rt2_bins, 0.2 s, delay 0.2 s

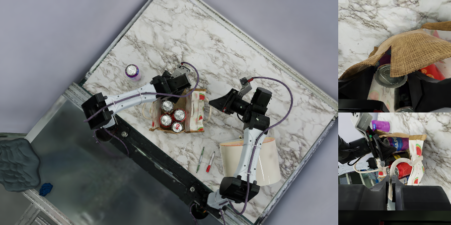R 364 -20 209, -3 86 -50, 29 -47 -83, 8. L 295 164 99, 32 4 -95, 9 -100 -1, 66. Camera 155 47 1204, 6 5 -100, 62 -78 0

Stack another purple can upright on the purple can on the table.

0 128 128 128 128 128 128 255 128 128 128 128 128 128 115
